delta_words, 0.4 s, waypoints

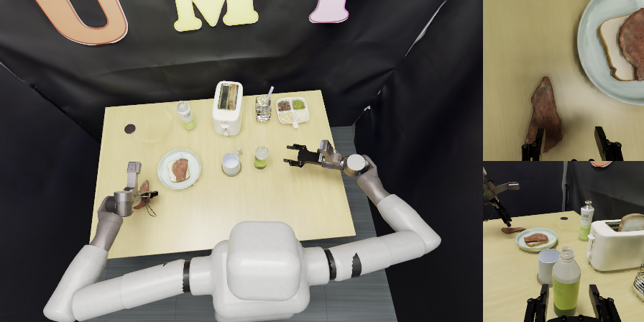R 184 1017 414, -94 20 26, 27 0 96, 53. L -433 1156 285, 1 92 38, 100 0 -1, 65. Camera 1234, -1 94 35, 100 1 0

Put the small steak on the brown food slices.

R right 0 open 1 L left 40 down 4 near 25 tipnear 1 cw 1 open 1
